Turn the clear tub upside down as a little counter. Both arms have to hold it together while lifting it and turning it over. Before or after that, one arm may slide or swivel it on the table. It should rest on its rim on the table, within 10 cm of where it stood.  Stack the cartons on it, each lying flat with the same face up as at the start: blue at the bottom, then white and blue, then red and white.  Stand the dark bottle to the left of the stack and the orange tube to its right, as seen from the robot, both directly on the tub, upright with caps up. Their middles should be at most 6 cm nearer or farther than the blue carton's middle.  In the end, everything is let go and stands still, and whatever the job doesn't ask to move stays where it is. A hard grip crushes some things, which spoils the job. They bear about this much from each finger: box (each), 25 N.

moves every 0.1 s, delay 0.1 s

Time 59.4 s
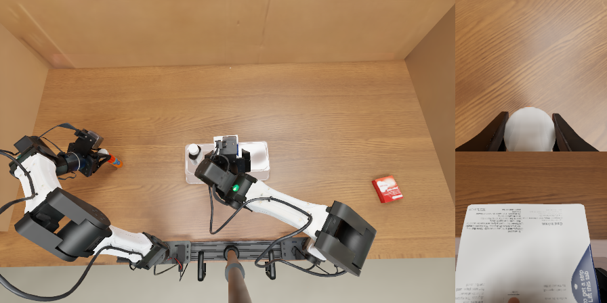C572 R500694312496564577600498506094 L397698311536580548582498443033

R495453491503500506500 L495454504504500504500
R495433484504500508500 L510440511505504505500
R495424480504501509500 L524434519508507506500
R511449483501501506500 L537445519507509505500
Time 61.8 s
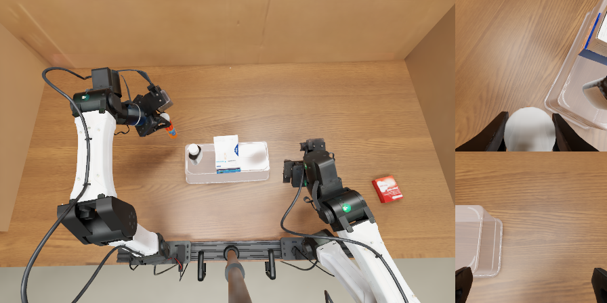C572 R557680299498577564600498505094 L456670329554579528549498413033

R523522494492490500500 L530482510503503500500
R530523493492491500500 L537480513504505500500
R518519494493490500500 L529482510503503499500
R516519494494489501500 L528483509503503499500
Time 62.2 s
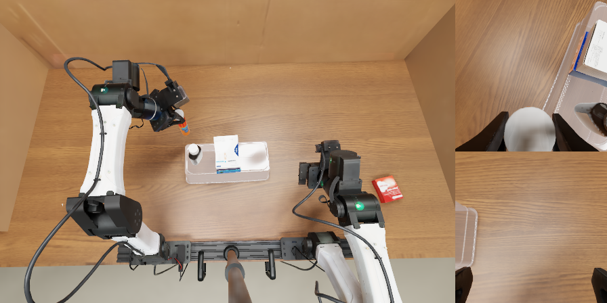C572 R570684297500581559600496506094 L468668332556579524542498409033

R522520494494489502500 L532482509503504499500
R530523493493491502500 L538481510504505499500
R517519495495489502500 L530483507503504499500
R515520495495488503500 L529484506503503499500
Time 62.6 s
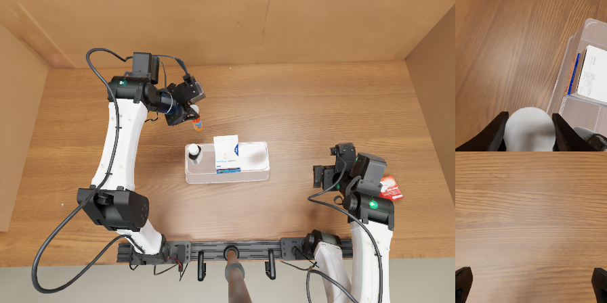C572 R580687296501582557600495506094 L478666334558579522536499407033

R521521494495489504500 L532483506504503499500
R529521494495491504500 L538483506504504499500
R518516497497490503500 L531484504503503498500
R518512498500490503500 L530484504504503498500
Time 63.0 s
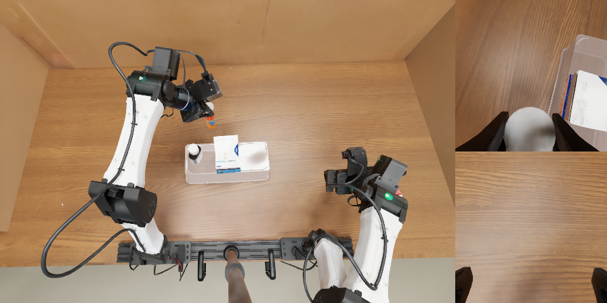C572 R592694293498587549600497509094 L491665335559578518529500404033

R524510498501491503500 L533483503504504498500
R533512497500492503500 L538482503505505498500
R524506502502491502500 L531484501504504498500
R526502504503491501500 L529485497503504498500
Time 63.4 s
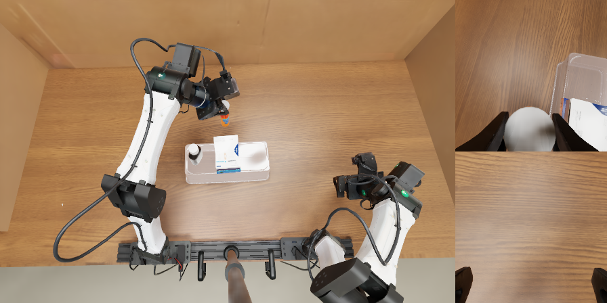C572 R600699289496589545599499511094 L501663335561578516524502403033

R531502503504492501500 L531485494503505499500
R538506501503493502500 L536484491503506499500
R527504502503493502500 L530486491502505499500
R528504503504493501500 L524488484501504499500
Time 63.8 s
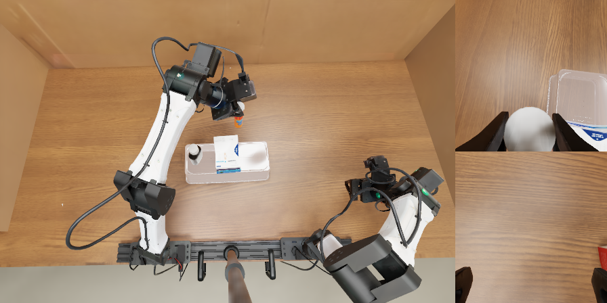C572 R610702288494590543599500514094 L512662333562577513516503401033

R533505501504493501500 L521489477500504500500
R540508499503494502500 L522489471499505501500
R530506501503494502500 L518488474500505501500
R530506501504494501500 L512491470499505501500
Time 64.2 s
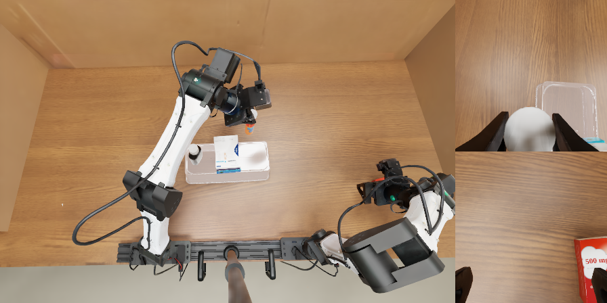C572 R621705286493591542599500517094 L520663326562579506509501400033

R533508499504495501500 L508494467499504501500
R540511497503495502500 L506496461499505502500
R530509499503495502500 L506486469502504499500
R529508499503495501500 L503487481504502497500
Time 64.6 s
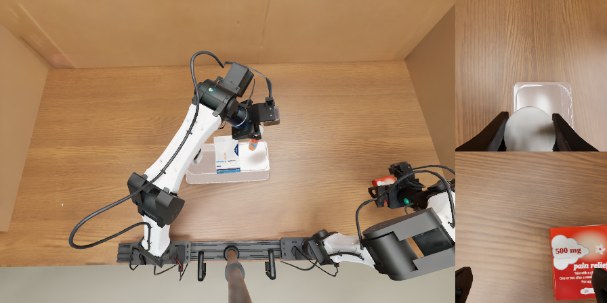C572 R632708284491591540598501519094 L524668316557582497502494400033

R528508499503496501500 L499492491504500497500
R529509498503497501500 L497497493503499498500
R524510497503497502500 L497497495503499498500
R521508498503498502500 L497492495504499497500
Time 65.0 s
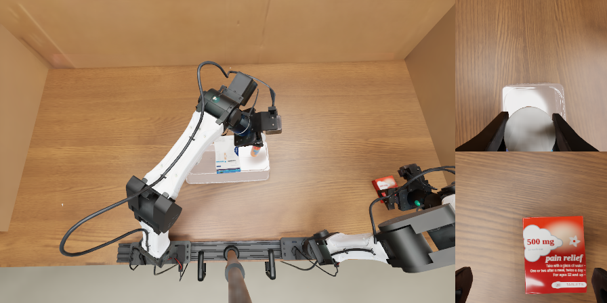C572 R640710283491591539598501522094 L526672313558582496500494400033

R518508499503498502500 L497489495504499497500
R514506500503498502500 L497490496503499498500
R509505501503499502500 L498493496
R506504501503499502500 L498495497
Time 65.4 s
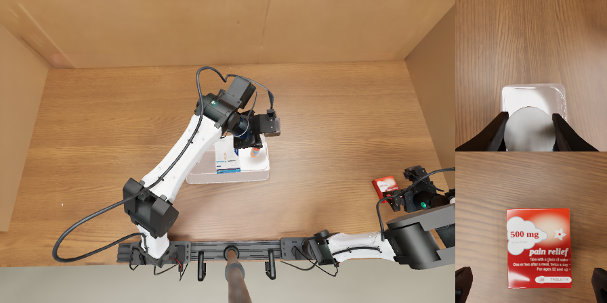C572 R645711282490592539597501523094 L525673313559581497500496400033

R505504501503500502500 L498498497
R505504501503500502500 L498501497
R505504501503500502500 L498504497
R505505501503500502500 L498504498
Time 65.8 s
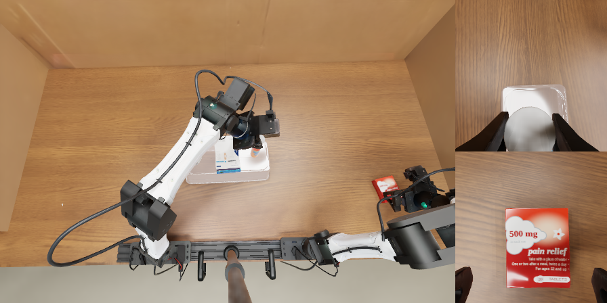C572 R645711282490592539597501524094 L525673312560580499500498400033

R503504502503500502500 L498504498
R501501503503499501500 L497504498
R501499504 L497504498
R501499503 L497504498
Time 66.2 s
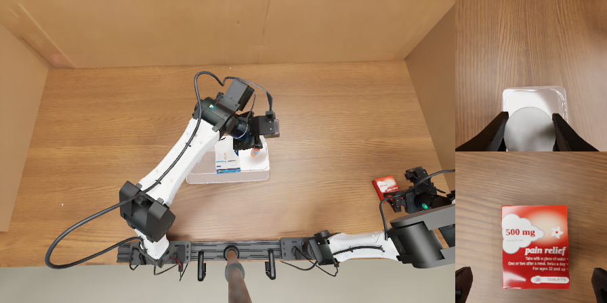C572 R646712281489591540597502524094 L525673312561579499500499400033

L497504498
L497504498
L497504498
L497503498
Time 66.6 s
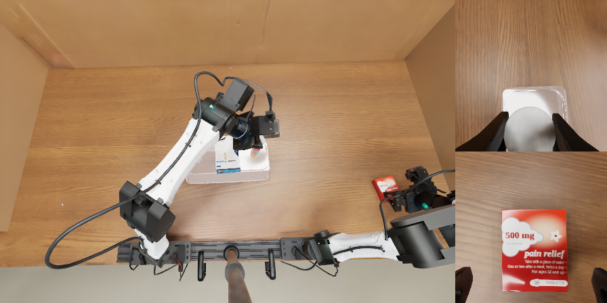C572 R646712282488590541597502524094 L525673312561579499500499400033

L497504498499499502540
L497504498499499502540
L498501499500499501540
L499498500500500501523
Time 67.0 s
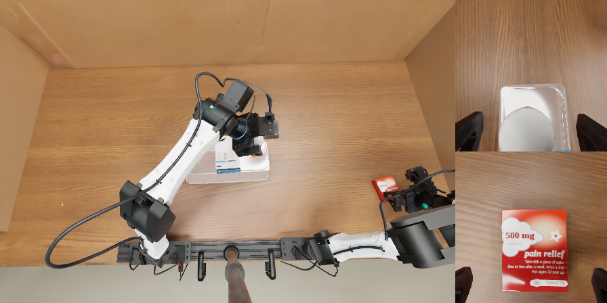C572 R646712282488590541597502524094 L525675312560580499501498400078

L499497500500500500512
L500496500
L501496501
L501496501
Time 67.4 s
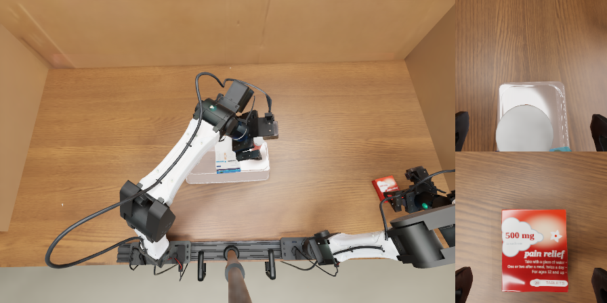C572 R646712282488590541597502524094 L524675311559581498501497400095

L501496501
R495508502499499502500 L495483505502499499500
R491515506499497503500 L489470510503498498500
R488519507499496503500 L488465513504497497500
R488519507499496503500 L481465512503496498500
R486520507499496503500 L476467507502497499500
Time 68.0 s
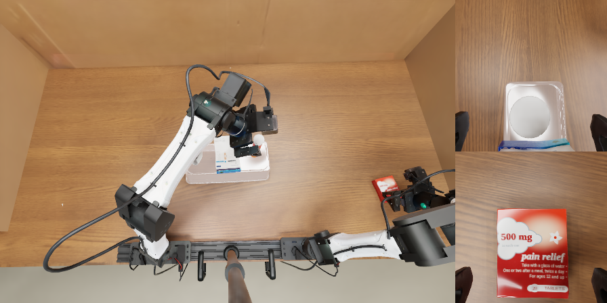C572 R646715283487590541597502525094 L522666312559580501503498400095

R487520507499497503500 L475466506502497499500
R487520506499498503500 L468477504501496499500
R487518506499499502500 L463487502500494499500
R487518506 L456493498499493500500
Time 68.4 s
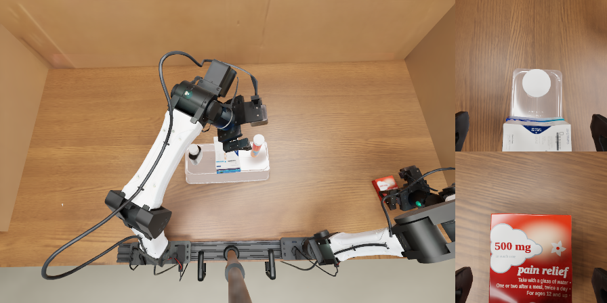C572 R646719285487590541596502527094 L513658314558581503509497400095

R487514504499499503500 L468492493500496499500
R490514503499500503500 L468490492501496498500
R494514503499501502500 L465494491501495498500
R496515503499502502500 L456495492500492499500
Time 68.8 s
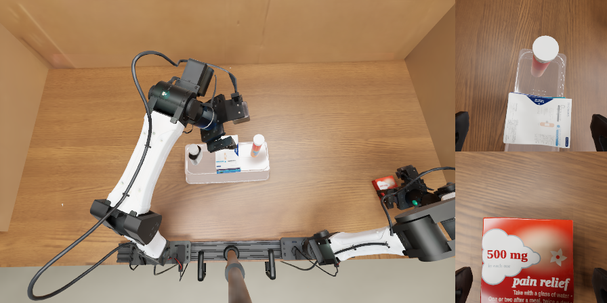C572 R647722286488590542596500527094 L502657314557582507517496402095

R493513502499502503500 L468494493501495499500
R491509501499501503500 L469495492501495498500
R490507501499501503500 L466499491501495498500
R489507501499500503500 L457500491501493499500
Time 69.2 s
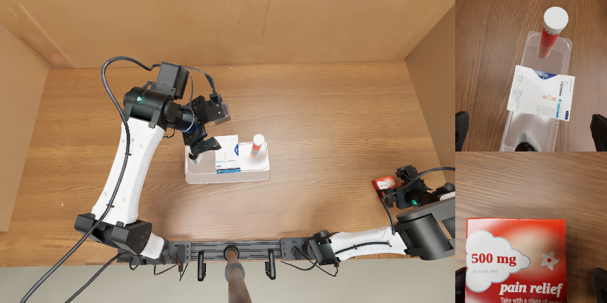C572 R648724286489590542597499526094 L490657313556582512526496404095

R489507500499500503500 L470497492502496499500
R489507500499500503500 L471498491502496498500
R491505501 L467501490501495498500
R494502502 L458503490501492498500
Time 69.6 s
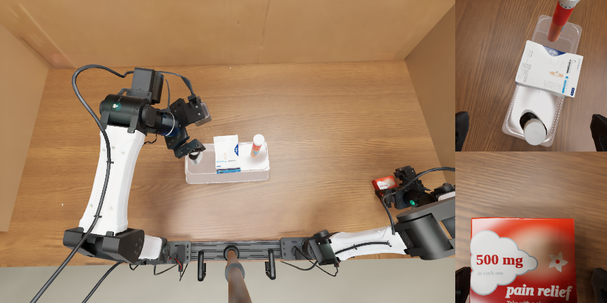C572 R647725286488590542597501525094 L478657312555582517535496406095

R497501501 L472500491502496498500
L473500491502496498500
L469502490502495498500
L460504490501493498500
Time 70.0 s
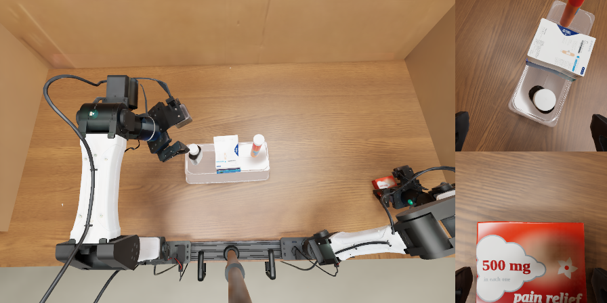C572 R645726286487590541597502525094 L467658311553582522544496410095

L473502491502496498500
L474502492502496498500
L470502491502495498500
L464503490503493499500
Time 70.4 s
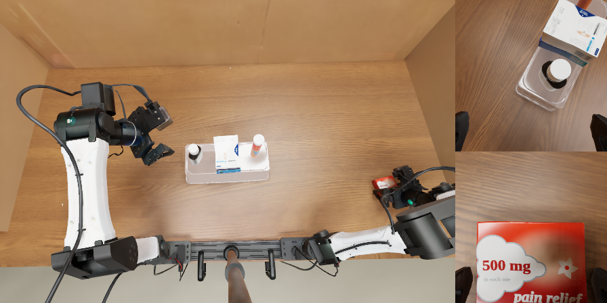C572 R645726286487590541597502525094 L453659310550582528553497415095

L473502491503496499500
L479502491503497498500
L482501492503498498500
L482502492502497498500
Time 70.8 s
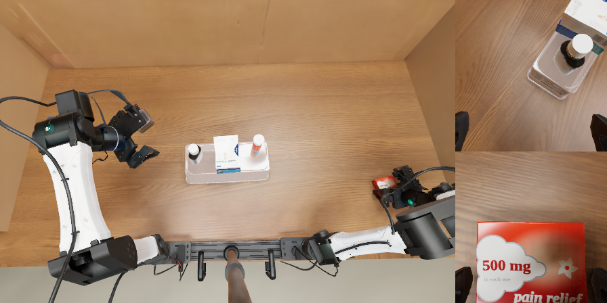C572 R645726286487590541597502525094 L444660309548581533559498419095

L486501492502498498500
L489501493
L492501494502499498500
L493501495
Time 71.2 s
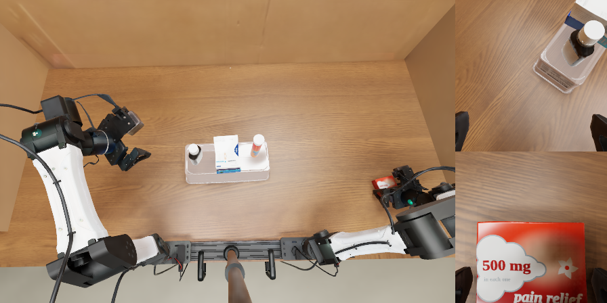C572 R645726286487590541597502525094 L439661307547581535562498422095

L493502495501499498500
L493502495
L493502495501499498500
L496502496
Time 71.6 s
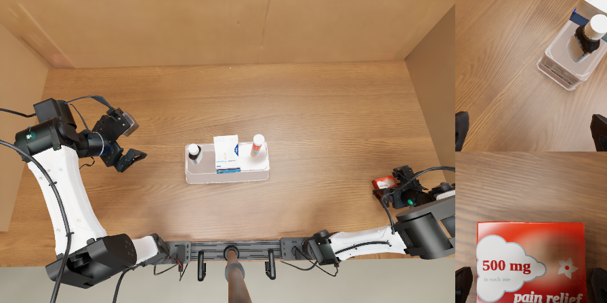C572 R645726286487590541597502525094 L436661307545581537564499423095

L499502496
L501502497
L501502497
L501502497
L501502497
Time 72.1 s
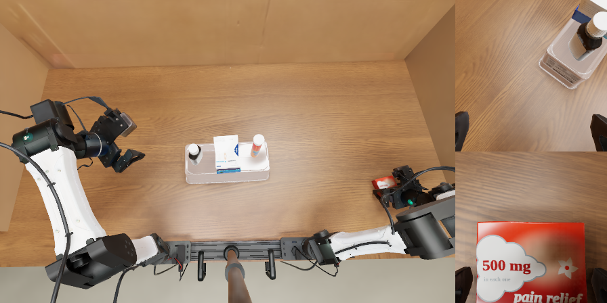C572 R645726286487590541597502525094 L434661307545581538564500423095

L502502497
L502501498
hold
hold
